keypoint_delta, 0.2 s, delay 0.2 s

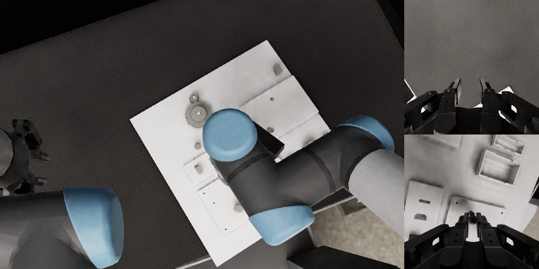R 81 778 59, 16 97 -17, 73 -23 -65, 11. L -273 608 69, 0 100 0, 6 0 100, 28. Camera 833, 0 98 21, 100 0 0

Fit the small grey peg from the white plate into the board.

R500504500508498493492503507 L500500500500500495500500504
